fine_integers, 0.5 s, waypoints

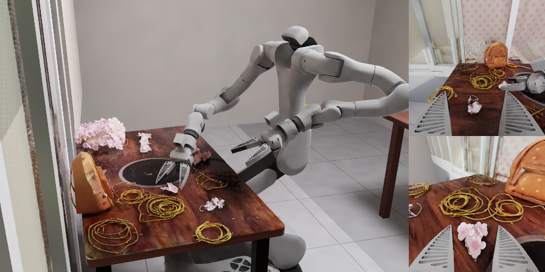R 593 90 32, 56 62 -54, 74 -67 1, 94. L 358 265 190, 92 1 -39, 1 -100 0, 119. Camera 993 1630 821, -32 -88 -34, -94 34 0
59336,9014,3160,-22468,-10073,-12321,9351,35779,26463,19007,-26088,-58,-17363,11903

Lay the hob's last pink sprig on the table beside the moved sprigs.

59316,9437,2208,-22485,-10102,-12289,3468,35779,26463,19007,-26088,-58,-17363,11911
